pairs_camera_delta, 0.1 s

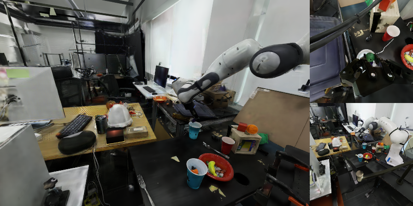R 317 118 929, 53 78 33, 2 37 -93, 33. Camera 602, 4 -93 -36

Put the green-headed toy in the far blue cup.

position x=+7 y=+2 z=+5 rotation rx=-1.0 ry=-0.2 rz=-1.2 grip=-33
